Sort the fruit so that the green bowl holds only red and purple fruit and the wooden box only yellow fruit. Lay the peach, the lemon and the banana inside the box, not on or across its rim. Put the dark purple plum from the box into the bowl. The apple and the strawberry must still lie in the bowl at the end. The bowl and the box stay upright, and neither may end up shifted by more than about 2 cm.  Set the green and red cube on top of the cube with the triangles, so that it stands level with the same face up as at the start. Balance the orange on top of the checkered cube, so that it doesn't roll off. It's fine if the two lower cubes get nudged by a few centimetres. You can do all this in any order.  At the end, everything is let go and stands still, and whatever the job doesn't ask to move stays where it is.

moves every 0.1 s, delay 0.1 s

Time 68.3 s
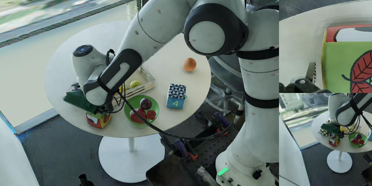C550 R455707393501600499411501547088e542569361

R495505502
R497503502
hold
hold
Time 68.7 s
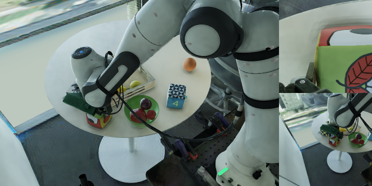C550 R453709393501600500412501547088e540570361

hold
R501498499
R501499499
R502499499
R502499499
R502499499
R502499499
R502499499
R502499499500500500460
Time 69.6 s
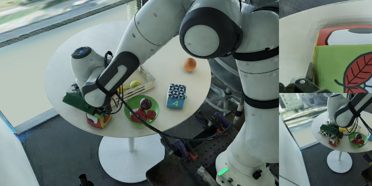C550 R453709394501600500412500547088e540570361

R502499499500500500460
R502499499500500500460
R502499499500500500460
R502499499500500500460
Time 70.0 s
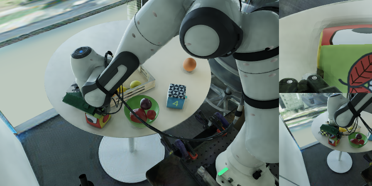C550 R453708394500600500412500547070e540570361

R502499499500500500460
R502499499500500500460
hold
hold
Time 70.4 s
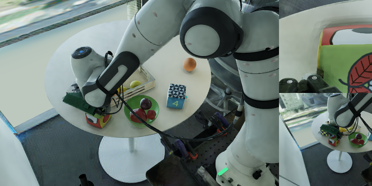C550 R453708394501600500412501547070e540570361

hold
hold
R499496500
R499493500
R499482500
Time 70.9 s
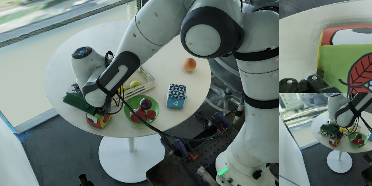C550 R454708394501600500412501547070e541570361

R499472500
R501455499
R504442498
R512436498
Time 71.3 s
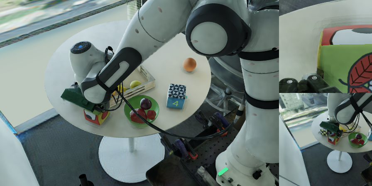C550 R452699395499600502412498547070e545566358

R520435499498499498490
R532448501497498499490
R542462503496497499490
R540477502495496499490
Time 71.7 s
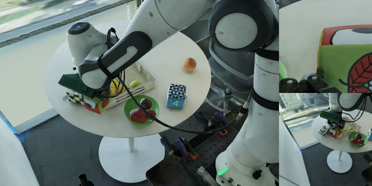C550 R456683397499600504412497547070e553559354

R544488503495496498490
R545494503495495499490
R548497505496495499490
R537496503496496500490
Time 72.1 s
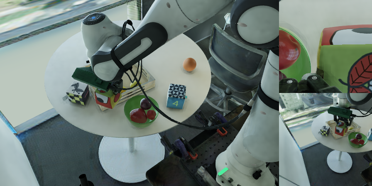C550 R471680400501600503410500544070e562554351

R536496505497496501490
R537496506497495502490
R541497508497495502490
R533497507497496502490
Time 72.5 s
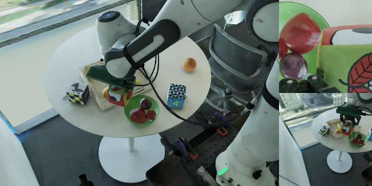C550 R481679402502600502409501541070e567552348

R534496508498496503490
R535496508498495503490
R540496509498495503490
R532496508498496503490
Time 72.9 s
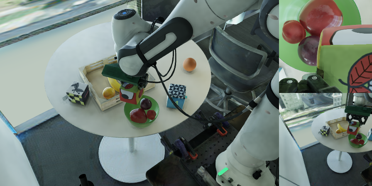C550 R493680405503600502408502538070e573550346

R533495508498496503490
R534495509498495503490
R539496511498494503490
R531496509498495503490
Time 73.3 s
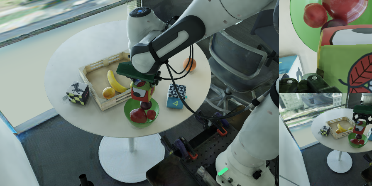C550 R505680408503600502406503535070e579548343

R533496510498496504490
R534495510498496504490
R538495512498495504490
R530495510499496503490
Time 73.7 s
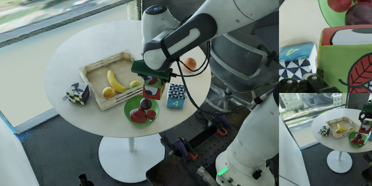C550 R517680411503600501405503532070e584547340

R531496510499496503490
R533496511499495503490
R539497514500494503490
R529497513500495503490
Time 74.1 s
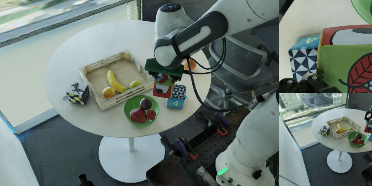C550 R529681414502600500404502529070e588547337

R528499512500495502490
R525501512501495502490
R524502512501495502490
R519501512501496501490
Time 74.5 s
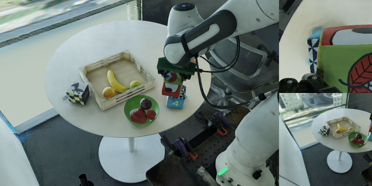C550 R537682416501600499404501526070e591547336

R515503511501497501490
R511504510501497501490
R509505510501497501490
R508506510501497501490
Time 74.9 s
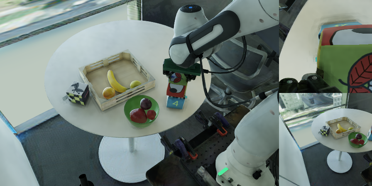C550 R541684417501600499403501525070e592547336

R506507510501497501490
R503508510
R502509510
R501508511
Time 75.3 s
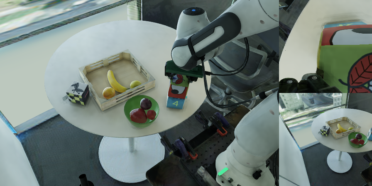C550 R543686416500600500403500525070e592547337

R501507511
R500504511
R500502511
R500501511
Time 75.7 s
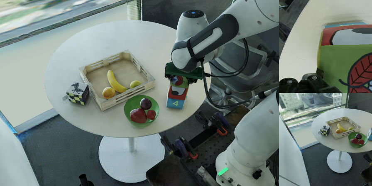C550 R543687416500600500403500524070e591547338

R500500511
R500500511
R500500510
R499500508
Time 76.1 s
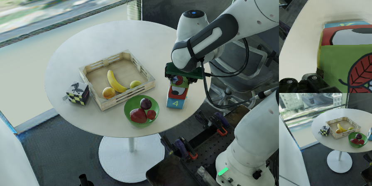C550 R543688417500600500403500523070e590547338

R498500506
R498500503
hold
hold
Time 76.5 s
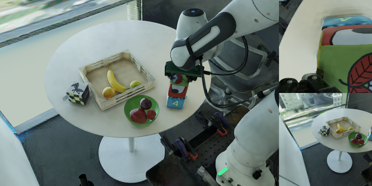C550 R543688420500600501403500522070e589547340

R500500498
R500499498
R500499498
R500499498
R500499498
R500499498
R500499498
R500499498499500500517
R500499498499500500517
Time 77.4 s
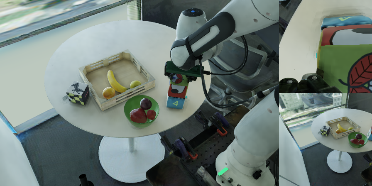C550 R543688420500600501403500523070e589547340

R500499498499500500517
R500499498500500500512
R500499498
R500499498
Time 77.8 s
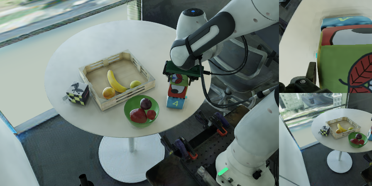C550 R543688420500600500403500523087e589547340

R500499498
R500499498
R500499498
R500500498
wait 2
R500498499
R500495499
R500486500
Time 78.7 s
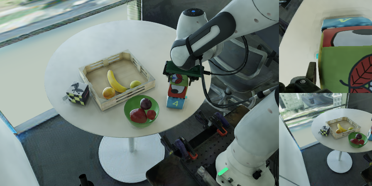C550 R543687419500600500403500523087e590547339

R500477500
R501468505
R503462510
R507464521
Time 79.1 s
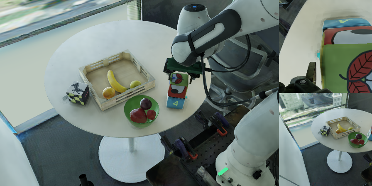C550 R543682418499600500403499523087e593547336

R512470530
R518486540
R522500547
R521509546
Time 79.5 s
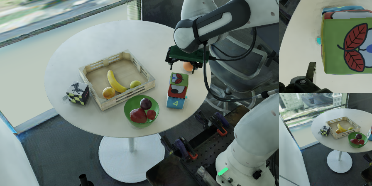C550 R545673424498600501403498523087e595547333

R520517548499499497500
R518522551499499497500
R518525555
R512522546
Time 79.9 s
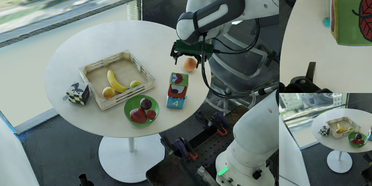C550 R551675434499600500403499522087e592547339

R512523548
R512524550
R515525555
R513522546
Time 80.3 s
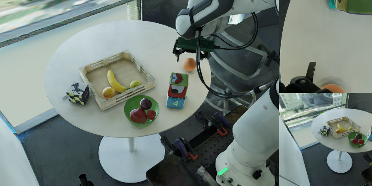C550 R555679444499600499402500522087e587548349

R514523547
R514525549
R516526555
R514523546
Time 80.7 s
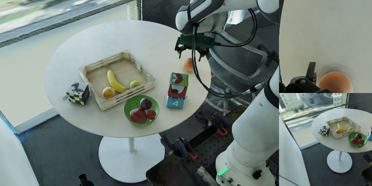C550 R559683455499600499403499522087e583551358

R515525547
R514526545
R514526544
R513524540
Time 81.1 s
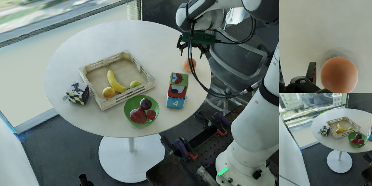C550 R562686463499600498403500522087e580554365

R511523536
R510522532
R508520529
R508519526502499499500
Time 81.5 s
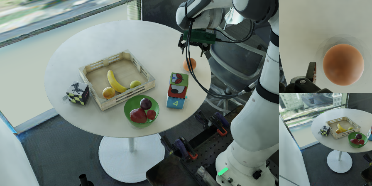C550 R565690470499600498403500522087e578558372

R507518524
R506516522
R506517521
R505518520
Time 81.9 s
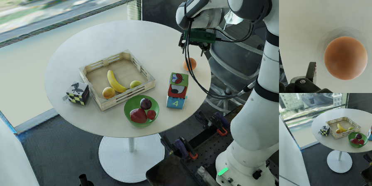C550 R566692473500600498402500522087e577559374

R505518518
R504516516
R504514514
R503513513
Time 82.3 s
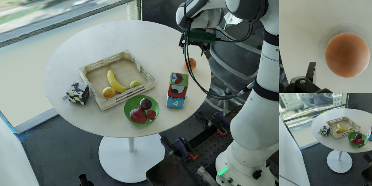C550 R567693474500600498402500522087e576561376

R503512513
R503512512
R502511511
R502509508
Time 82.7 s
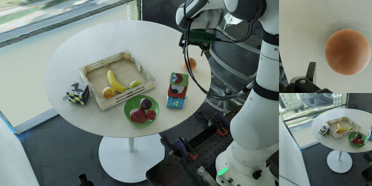C550 R567695476500600499402500522087e576561378

R500505505
R499501502
R499498500
R499496499
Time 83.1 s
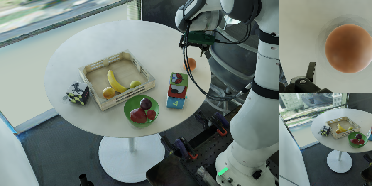C550 R568697478500600500402500522087e575563380

R500497498
R500497497
R500498497
R500498497
R500498497
R500498497
R500498497
R501498496
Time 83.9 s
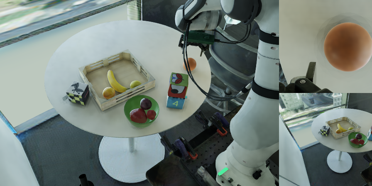C550 R568697478500600500402500521087e575563380

R501499496
R501500496
R501500497
hold
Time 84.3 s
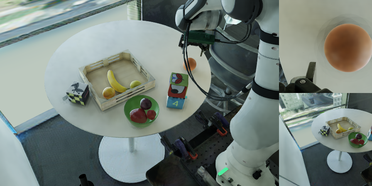C550 R568696478500600500402500522087e576563379

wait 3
R500504500
R500509500
R500520500
R499530500
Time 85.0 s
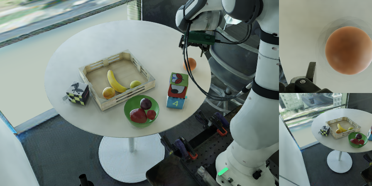C550 R568697477500600500402500522087e575563379

R499527503
R499531505
R499530507
R499529507
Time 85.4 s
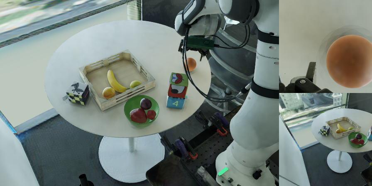C550 R568703475500600499402500522087e575565381

R499526507
R499523508
R499520508
R499518509
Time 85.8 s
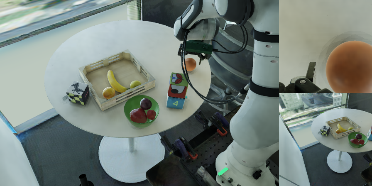C550 R568708474500600499402501522087e574567384

R499518509
R499516509
R499516509
R499515510
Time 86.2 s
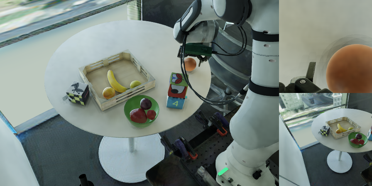C550 R568711474500600499402501522087e573568386

R499513510
R499511510
R499509510
R498508510
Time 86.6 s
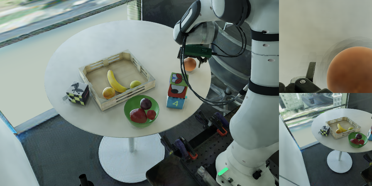C550 R568713474500600499402501522087e573569387

R498507509
R499506507
R499504504
R500501502
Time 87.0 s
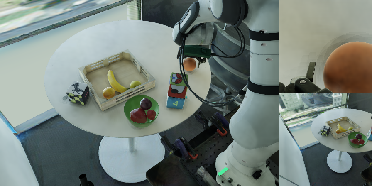C550 R567715477500600500402500522087e572571388

hold
R500498499
R500498499
R500498498
R500498498
R500498498
R500498498
R500498498
R500498498
R500498498500500500460
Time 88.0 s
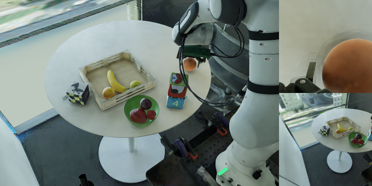C550 R567715477500600500402500522087e572572389

R500498498500500500460
R500498498500500500460
R500499498500500500460
R501500497499500500460
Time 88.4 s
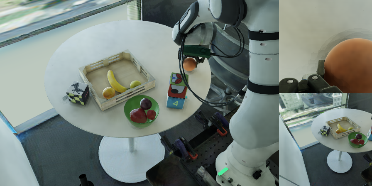C550 R567715477500600500402500522069e572571389

R501500497499500500460
R501500498500500500460
R500500498500500500460
hold
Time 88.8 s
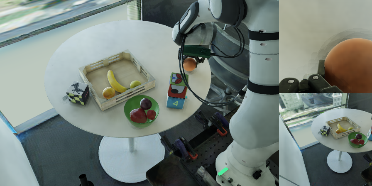C550 R567715477500600500402500522069e572571389

hold
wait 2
R500497501
R500494501
R497485500
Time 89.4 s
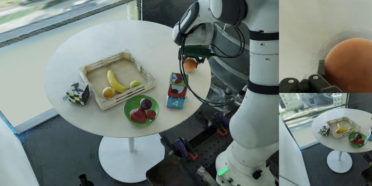C550 R567715477500600500402500522069e573571388

R495478498
R484471493
R475466487
R466470482
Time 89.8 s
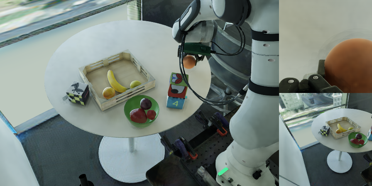C550 R565710477499600502402498521069e573568385

R461475479498501498490
R464481479498501497490
R465487480498501496490
R465490481498502496490
